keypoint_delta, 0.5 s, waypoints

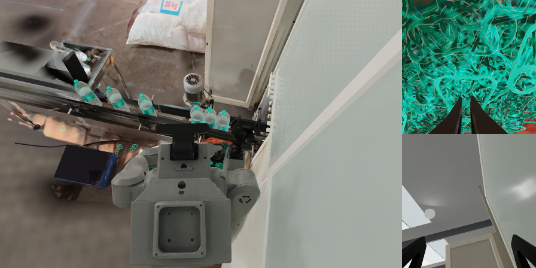R 222 783 485, 16 -94 30, 99 16 -4, 89. L 125 1446 538, 1 100 1, -95 1 32, 9. Camera 1488, 1 89 47, 100 -1 0

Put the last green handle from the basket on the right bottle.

R500502501498500501499499501 L503472503453501519548500487
